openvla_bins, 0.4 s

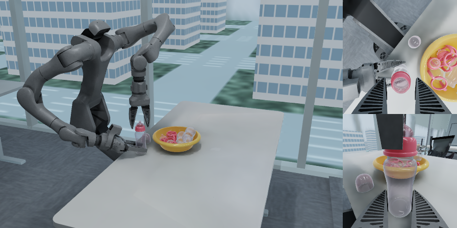R -155 178 1905, 86 19 47, 40 31 -86, 64. L -164 58 1862, -1 94 35, 95 -10 30, 74. Camera 848, 0 -94 -34

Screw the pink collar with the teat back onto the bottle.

128 128 128 128 128 128 99 128 105 120 127 114 122 161
